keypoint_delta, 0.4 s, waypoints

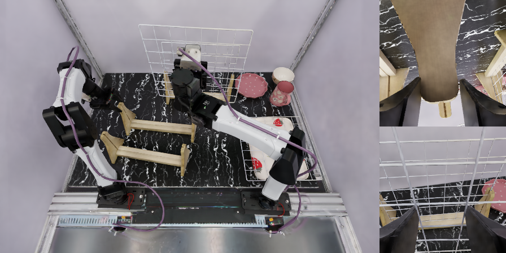R 10 470 510, 18 1 98, 98 -3 -18, 48. L -329 687 515, 30 95 9, 16 -14 98, 41. Camera 854, -1 86 51, 100 1 0

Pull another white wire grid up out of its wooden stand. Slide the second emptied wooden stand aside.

R520503508542506492457508508 L439491496505492509507499533
